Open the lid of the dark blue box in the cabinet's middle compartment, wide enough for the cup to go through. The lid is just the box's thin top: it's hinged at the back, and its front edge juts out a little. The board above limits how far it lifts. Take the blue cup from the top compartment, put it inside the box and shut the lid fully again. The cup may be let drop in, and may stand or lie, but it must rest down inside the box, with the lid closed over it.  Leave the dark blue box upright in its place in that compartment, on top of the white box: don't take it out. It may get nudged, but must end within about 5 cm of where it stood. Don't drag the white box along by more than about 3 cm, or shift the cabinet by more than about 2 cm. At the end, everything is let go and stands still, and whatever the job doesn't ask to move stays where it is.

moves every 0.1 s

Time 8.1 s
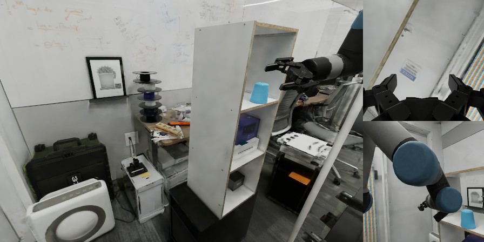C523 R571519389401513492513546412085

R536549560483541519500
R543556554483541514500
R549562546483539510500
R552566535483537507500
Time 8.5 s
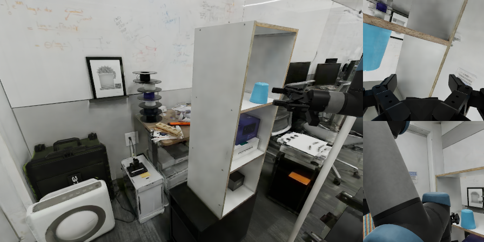C523 R588539409409499542460525412085

R551568525483534505500
R547566514483530503500
R541562506483526501500
R535556500485521500500
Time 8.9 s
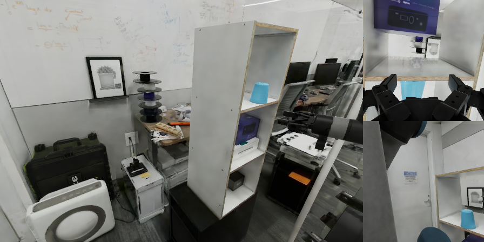C523 R605563415431509572429507430085

R527546496488517500500
R519535494491511500500
R511521495494507500500
R504510497497503500500
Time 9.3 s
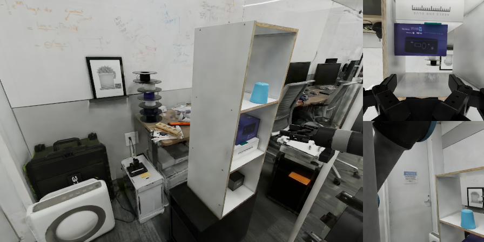C523 R612574414441517579420501440085

R500503498
R499501498
R499501498
R499501498
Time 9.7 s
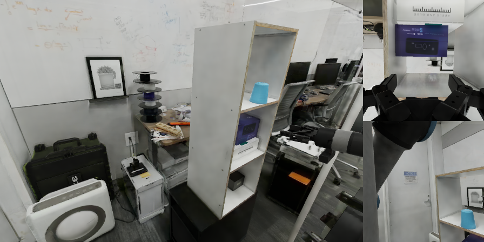C523 R612574414442517579419501441085

R499501498
hold
hold
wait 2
R497505506498500500500
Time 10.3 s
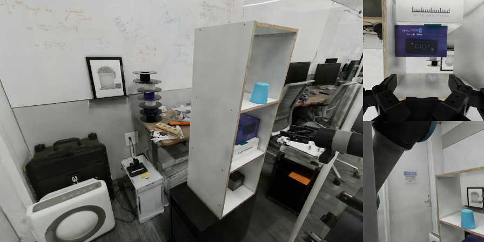C523 R612575413442517579419500441085

R489517523496500498500
R476531544493500496500
R463539559492501495500
R453538562493502495500
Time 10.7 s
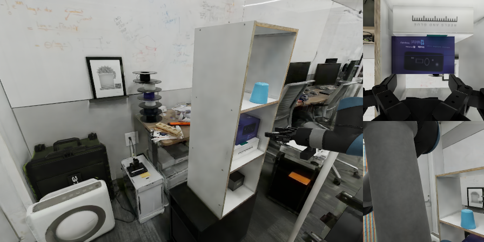C523 R602586429443527578419499441085

R452530554495502496500
R463518536497502497500
R481507517
R494501505
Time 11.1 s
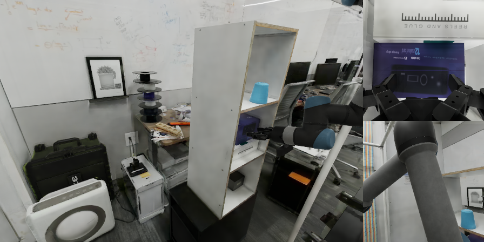C523 R591592441446531578418500443085

R499500501
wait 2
R496498505
R493497510501499500500
R492496512
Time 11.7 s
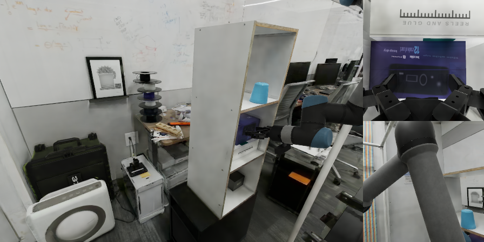C523 R589592443446531578418500443085

R494495510
R495494507
R497491505
R498488505
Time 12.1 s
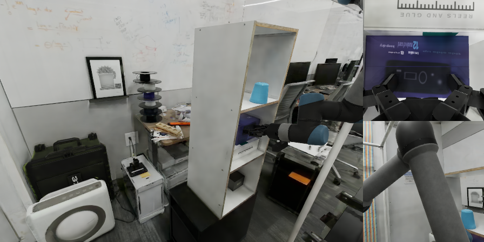C523 R587590445445531578418500443085

R499486504
R499486503
R499484503
R498483503
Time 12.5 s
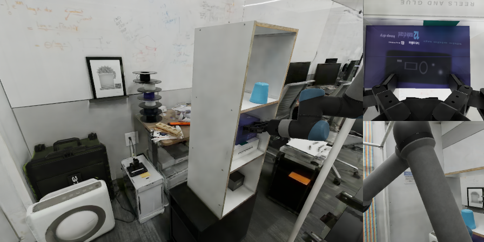C523 R587585446445531578418500443085

R497480506503500502500
R495478508506500504500
R491476513509500507500
R488476517511500507500
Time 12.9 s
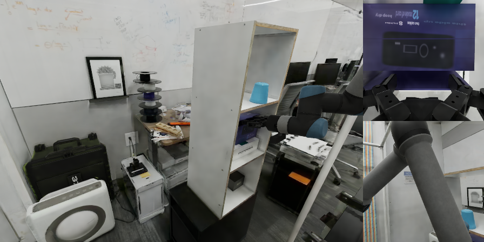C523 R585579449444524579418500443085

R487476519512500508500
R486477519512500508500
R486478519512500509500
R486479519512500508500
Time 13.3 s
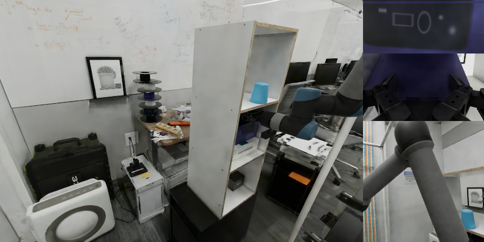C523 R580571456443506582418500443085

R487480518512500508500
R488481518511500507500
R492488511507500505500
R497494505503500502500
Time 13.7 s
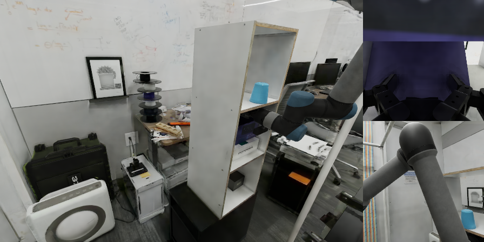C523 R576565462443490581418500443085

hold
hold
hold
R510501491499500498500
R533506468496501495500
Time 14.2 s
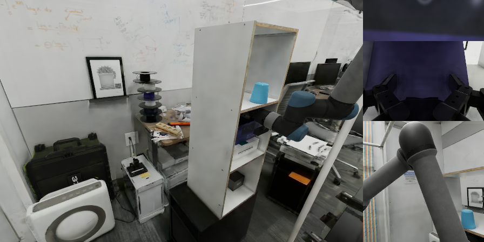C523 R578565459443491582418500443085

R555507437492501492500
R561503415490501492500
R548496413491500494500
R528493437494500497500
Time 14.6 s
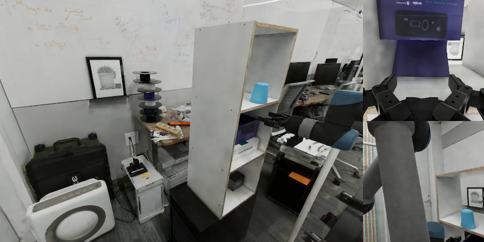C523 R596567434443505582418501443085

R511495470
R503497493
hold
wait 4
R499488500498500499500
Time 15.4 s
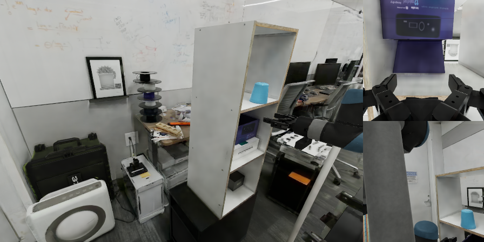C523 R599565426443507582418500443085

R498477499496500497500
R498462499494499495500
R497456498493499495500
R497450498492499494500
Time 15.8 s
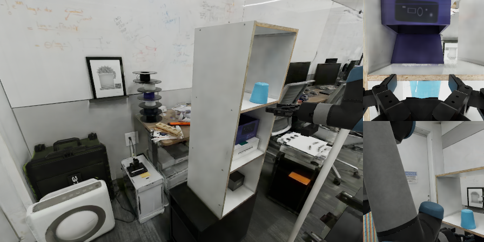C523 R598552426443517581418500442085

R496450498492500494500
R497457499494500494500
R497464500495500496500
R499480501497500498500
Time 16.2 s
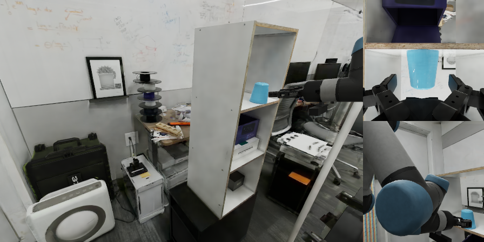C523 R597537425444527579418500442085

R499491501
hold
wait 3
R491503517
R471509546
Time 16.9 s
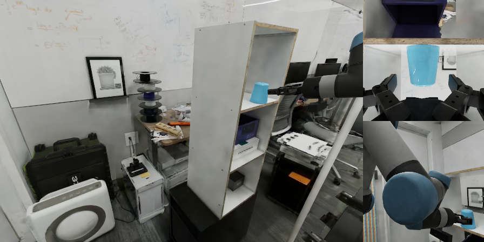C523 R595537429445528579418500442085

R460511557
R472508536
R491503510
hold
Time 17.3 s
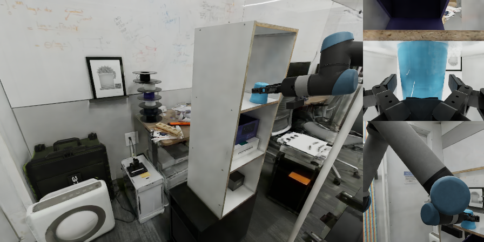C523 R586539440445528579418500442085

hold
hold
R500501500500500500460
R500501500500500500460
R500500500500500500460
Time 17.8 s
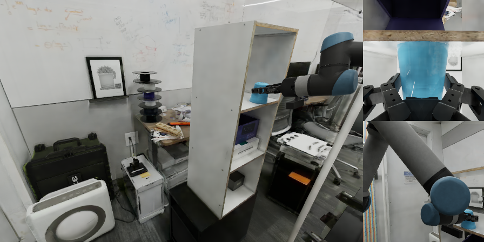C523 R586539440445528579418500442066

R500500500500500500460
R500500500500500500460
R500500500500500500460
R500500500500500500460
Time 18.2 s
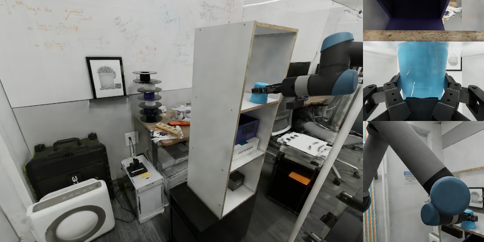C523 R586539440445527579418500442063

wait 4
R506493491
R512486483
R520476472502500501490
R524472467
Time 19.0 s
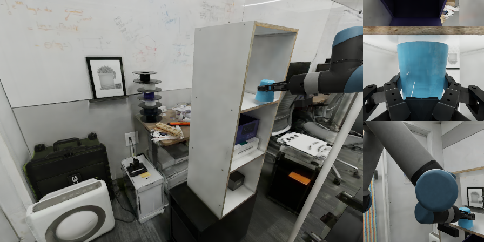C523 R590535435445527579418500442063

R527468463503500502490
R527468463
R523472468502500501490
R519476473502500500490
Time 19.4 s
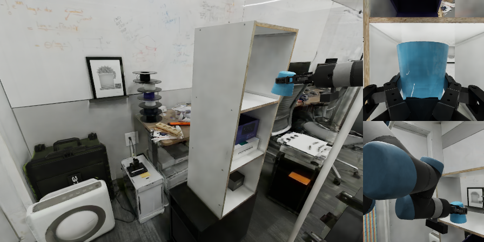C523 R599524422444524579418500442063

R511486486
R505493494
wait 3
R500502501
R502508503501500501490
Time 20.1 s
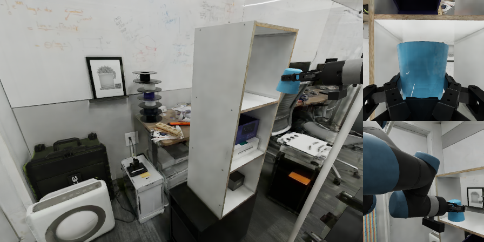C523 R602521418444523580418500442063

R503517506
R504526509502500502490
R504534511503501502490
R504540511504501503490
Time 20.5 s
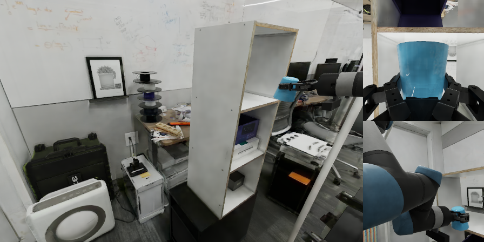C523 R603529421444520580418500443063

R503544509504501503490
R502547506504500503490
R500547503504500503490
R498546500504500503490
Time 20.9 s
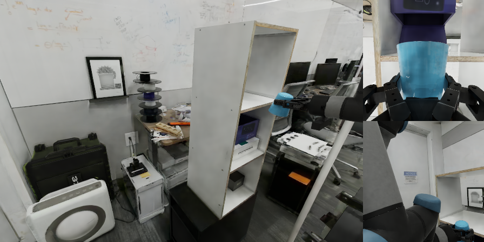C523 R604546424444513582418500443063

R497543498503500503490
R495539496503500503490
R495534494503499502490
R494528493503499502490
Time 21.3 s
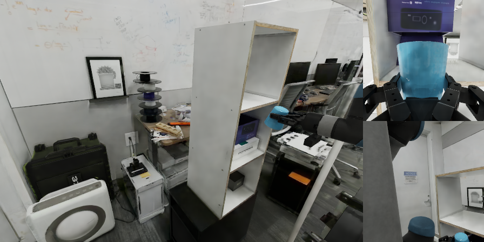C523 R603560423444508582418500443063

R496520494
R497512496
R498506498
R499502499
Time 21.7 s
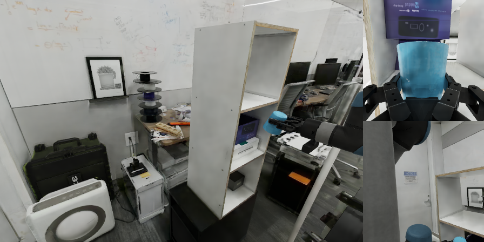C523 R602566421443506582418500443063

hold
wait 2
R496500505501500501490
R493500510502500502490
R490500513503500502490
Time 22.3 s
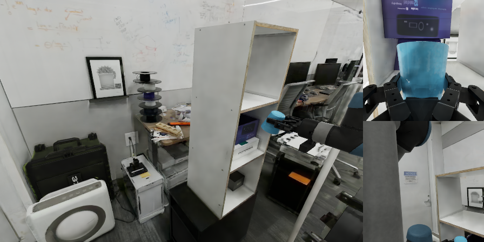C523 R601566423443504582418500443063

R490500513503500502490
R490500514503500502490
R494500510
R494500510
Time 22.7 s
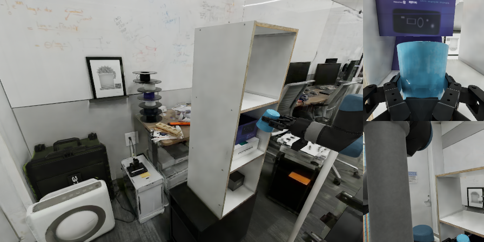C523 R598565427443500582418500443063

R493500511502500501490
R490499514503500502490
R490500514503500502490
R490499514502500502490
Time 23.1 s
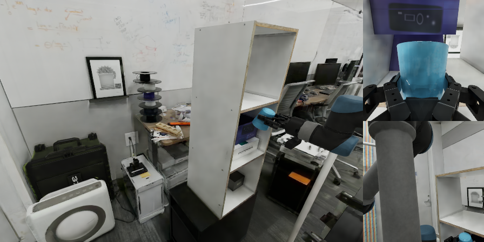C523 R594565432443497582418500443063

R491500514502500502490
R491499514503500502490
R492500512
R492500512502500501490
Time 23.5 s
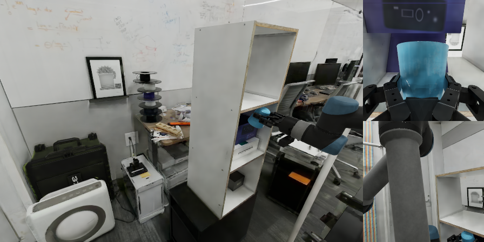C523 R591565437443493582418500443063

R491500512502501501490
R490500513
R491500513502500501490
R491500513
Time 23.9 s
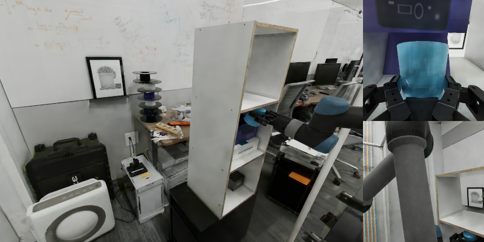C523 R588565441443491582418500443063

R491501513
R493501510
R493501510
R492501511
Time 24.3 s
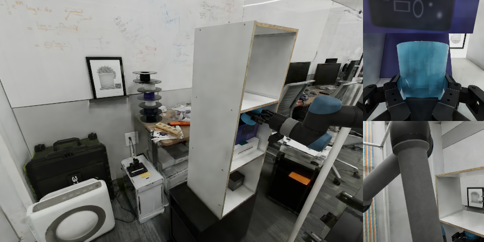C523 R586565444443490582418500443063

R493501510
R493501510
R493501511
R493501510
